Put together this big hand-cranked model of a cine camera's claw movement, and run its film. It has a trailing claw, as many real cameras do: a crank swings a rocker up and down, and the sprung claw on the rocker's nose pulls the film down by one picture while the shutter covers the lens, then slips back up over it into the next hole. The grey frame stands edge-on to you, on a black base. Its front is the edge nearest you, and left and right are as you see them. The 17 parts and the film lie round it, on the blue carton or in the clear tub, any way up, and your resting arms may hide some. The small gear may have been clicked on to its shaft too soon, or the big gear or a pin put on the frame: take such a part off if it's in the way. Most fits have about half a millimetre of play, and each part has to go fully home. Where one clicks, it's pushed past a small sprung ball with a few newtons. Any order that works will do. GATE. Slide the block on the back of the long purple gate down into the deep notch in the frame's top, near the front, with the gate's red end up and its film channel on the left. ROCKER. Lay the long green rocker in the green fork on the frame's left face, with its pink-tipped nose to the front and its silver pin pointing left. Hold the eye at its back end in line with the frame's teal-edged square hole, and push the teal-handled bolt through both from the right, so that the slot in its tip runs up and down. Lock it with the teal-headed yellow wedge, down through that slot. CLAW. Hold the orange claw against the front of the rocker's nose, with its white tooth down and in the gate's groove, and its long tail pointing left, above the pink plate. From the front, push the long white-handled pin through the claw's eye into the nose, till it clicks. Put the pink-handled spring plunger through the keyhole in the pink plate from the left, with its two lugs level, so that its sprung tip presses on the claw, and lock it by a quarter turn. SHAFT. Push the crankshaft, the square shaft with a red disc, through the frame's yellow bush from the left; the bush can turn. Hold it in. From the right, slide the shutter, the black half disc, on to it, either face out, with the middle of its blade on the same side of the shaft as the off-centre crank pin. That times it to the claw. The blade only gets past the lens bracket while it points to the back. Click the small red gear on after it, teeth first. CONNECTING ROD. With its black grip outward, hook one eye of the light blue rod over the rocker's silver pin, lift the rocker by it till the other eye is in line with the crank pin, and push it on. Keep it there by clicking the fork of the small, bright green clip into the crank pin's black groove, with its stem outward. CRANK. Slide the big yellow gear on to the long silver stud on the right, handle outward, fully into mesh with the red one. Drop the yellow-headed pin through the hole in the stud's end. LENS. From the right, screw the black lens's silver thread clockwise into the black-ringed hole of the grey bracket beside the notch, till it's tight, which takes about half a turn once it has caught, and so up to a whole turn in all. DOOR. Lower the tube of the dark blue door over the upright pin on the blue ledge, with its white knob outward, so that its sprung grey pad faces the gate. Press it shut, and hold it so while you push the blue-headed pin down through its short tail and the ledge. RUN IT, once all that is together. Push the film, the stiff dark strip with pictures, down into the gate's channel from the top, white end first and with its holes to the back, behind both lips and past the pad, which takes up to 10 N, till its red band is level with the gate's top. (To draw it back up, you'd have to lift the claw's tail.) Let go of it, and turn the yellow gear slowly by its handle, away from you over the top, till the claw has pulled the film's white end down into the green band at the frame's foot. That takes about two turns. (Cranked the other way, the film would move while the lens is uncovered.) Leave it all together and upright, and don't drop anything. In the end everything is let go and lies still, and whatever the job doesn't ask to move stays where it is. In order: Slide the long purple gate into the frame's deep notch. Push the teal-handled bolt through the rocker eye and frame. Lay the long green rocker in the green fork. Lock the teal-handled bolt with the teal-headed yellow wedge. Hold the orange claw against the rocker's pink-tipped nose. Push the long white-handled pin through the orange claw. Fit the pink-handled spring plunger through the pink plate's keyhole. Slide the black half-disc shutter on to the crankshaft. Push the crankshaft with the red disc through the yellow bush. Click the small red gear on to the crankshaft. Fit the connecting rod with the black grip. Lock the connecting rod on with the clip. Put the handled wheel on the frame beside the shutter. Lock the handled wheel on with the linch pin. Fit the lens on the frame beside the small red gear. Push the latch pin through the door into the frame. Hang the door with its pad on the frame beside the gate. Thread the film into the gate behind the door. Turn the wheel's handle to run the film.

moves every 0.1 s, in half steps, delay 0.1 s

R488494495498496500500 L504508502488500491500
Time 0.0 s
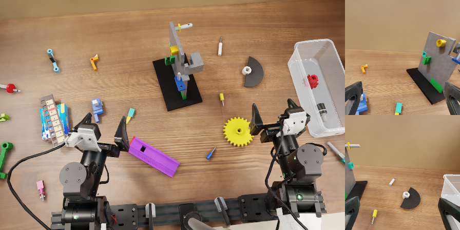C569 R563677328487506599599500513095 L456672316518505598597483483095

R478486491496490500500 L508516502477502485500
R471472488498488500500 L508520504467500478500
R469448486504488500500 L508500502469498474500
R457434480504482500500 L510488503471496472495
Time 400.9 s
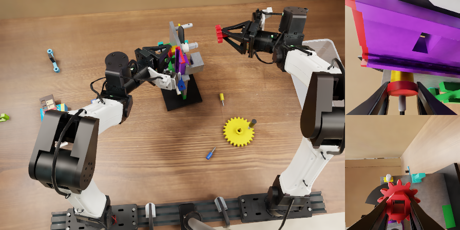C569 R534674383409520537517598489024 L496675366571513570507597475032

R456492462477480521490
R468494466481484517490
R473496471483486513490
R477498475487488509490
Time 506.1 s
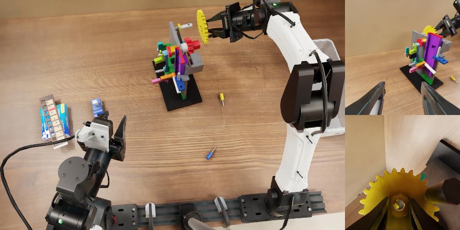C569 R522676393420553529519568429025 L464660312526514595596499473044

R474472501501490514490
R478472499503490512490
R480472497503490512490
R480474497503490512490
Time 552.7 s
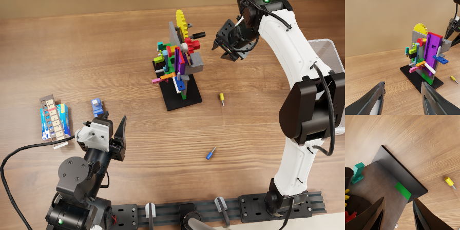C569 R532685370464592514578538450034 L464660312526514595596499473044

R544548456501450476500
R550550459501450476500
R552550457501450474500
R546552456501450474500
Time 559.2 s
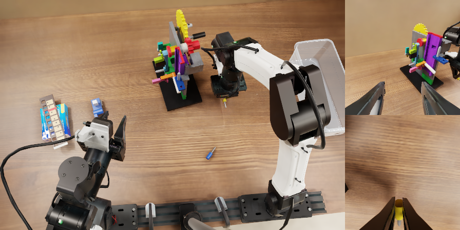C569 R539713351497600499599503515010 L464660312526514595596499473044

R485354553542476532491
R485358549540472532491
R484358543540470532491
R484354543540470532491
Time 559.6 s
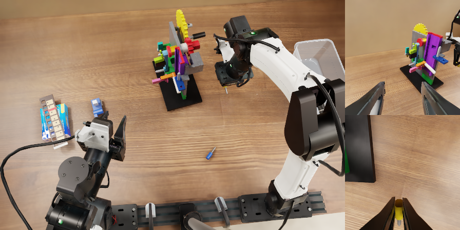C569 R537698356482597513595514528010 L464660312526514595596499473044

R482348541542470534491
R482346539542470534491
R482346535542470534491
R482346531542468534491
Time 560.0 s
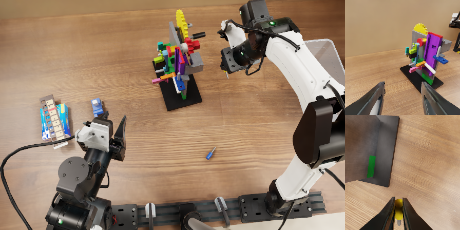C569 R535682361464590524587523543010 L464660312526514595596499473044

R482344529544468534491
R483348527544468534491
R481350525544470532491
R470382529546470532491
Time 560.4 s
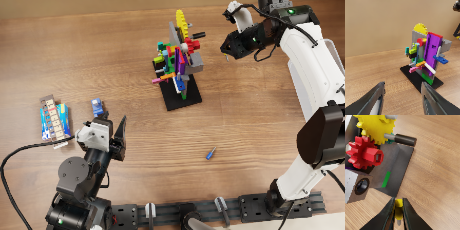C569 R532666366447579531576528559010 L464660312526514595596499473044

R462414532546472532491
R458440532542472532491
R461464522534472532491
R459472522532472532491
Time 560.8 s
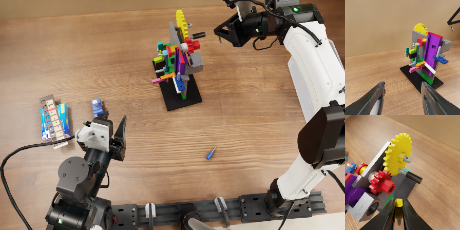C569 R525658374431560540562522575010 L464660312526514595596499473044

R455480520528472532491
R455490522527472529491
R457494524525472529491
R459494524525472529491
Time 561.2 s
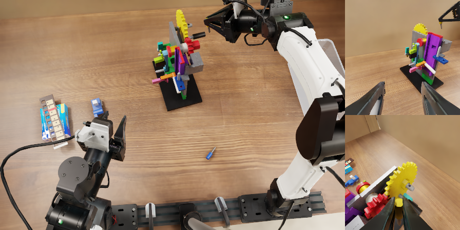C569 R519657381418541541549513586010 L464660312526514595596499473044

R459492522523472529491
R472494507509480520491
R472496503505480518491
R474488507509482518491
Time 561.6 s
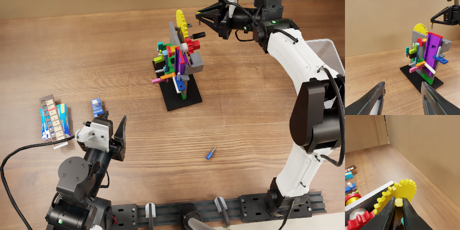C569 R514658385410526535538506592010 L464660312526514595596499473044

R473488511511484519491
R480494507503486514491
R486498501499490510491
R488498501500492508491
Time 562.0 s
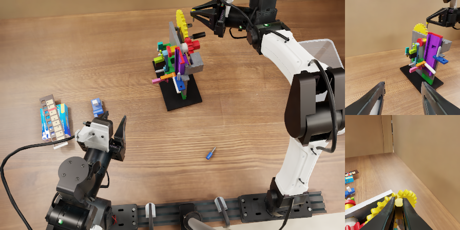C569 R511659388406517531531501595010 L464660312526514595596499473044

R490498503502494508491
R490504503502494508491
R490510505500494508491
R494508504496496506491
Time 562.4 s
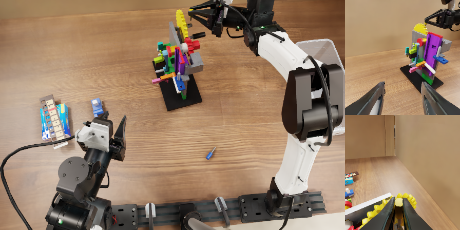C569 R509660389405512529529497596010 L464660312526514595596499473044

R496502500494496504491
R498494498494498502491
R498490500
R498490500
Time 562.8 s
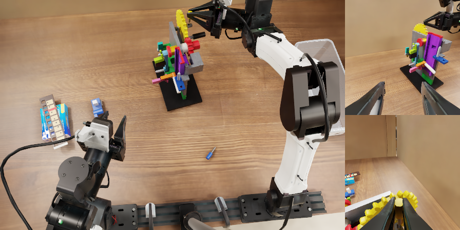C569 R509661389405512528528499596010 L464660312526514595596499473044

R498488500
R498490500
R498488502
R500488502
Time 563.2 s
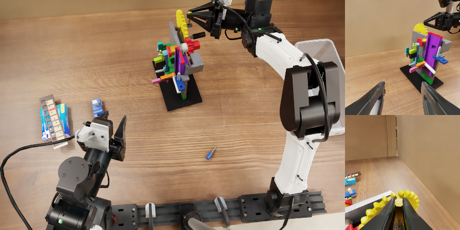C569 R509662388405512527528502596010 L464660312526514595596499473044

R500486502
R500486502
R500488502
R500490502
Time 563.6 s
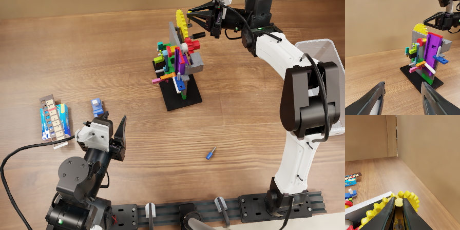C569 R509661389404512527528501596010 L464660312526514595596499473044

R500494502
hold
hold
hold
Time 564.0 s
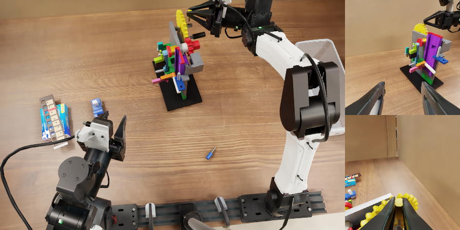C569 R509660389404512527527501596010 L464660312526514595596499473044

hold
R506500502500498500491
R510502505500494498491
R510504505
R508510504
R508516504
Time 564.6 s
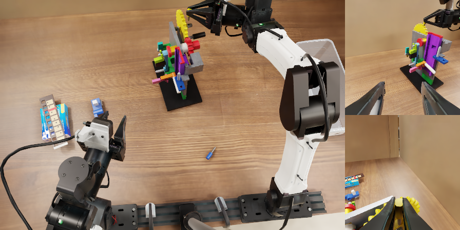C569 R508658388404512524524502597010 L464660312526514595596499473044

R508520506
R508520506
R508518506
R508518506
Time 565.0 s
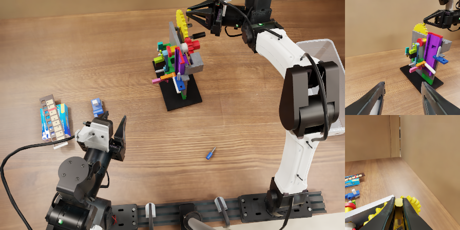C569 R508659388404512524524502597010 L464660312526514595596499473044

R508518506
R508518506
R508518506
R508518506
R508514504
R508510502
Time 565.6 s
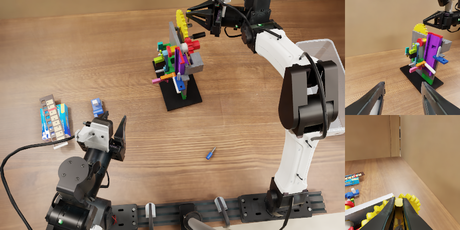C569 R508661389404512523524501597010 L464660312526514595596499473044

R508506500
R504506500
R502506498
R500506498
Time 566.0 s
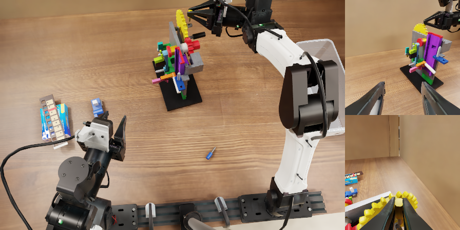C569 R509661389404512524524500597010 L464660312526514595596499473044

R500506498
R500506498
R500506498
hold
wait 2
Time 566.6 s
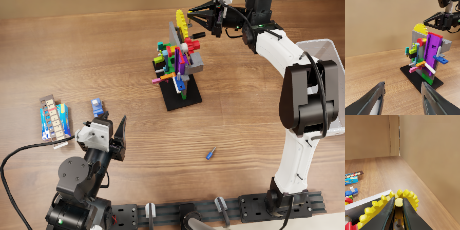C569 R509662389404512524524501597010 L464660312526514595596499473044

hold
R494500498
R488500495500498500491
R490500495
R492498498
R494498500
R494500500
R494498500
R494498500
R494498500
R496498500
R496498500
R496498500
R496498500
R496498500
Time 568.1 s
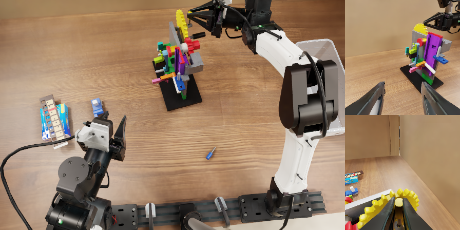C569 R509662389404512524524501597010 L464660312526514595596499473044

R498496500
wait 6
R500496502
hold
hold
hold
hold
hold
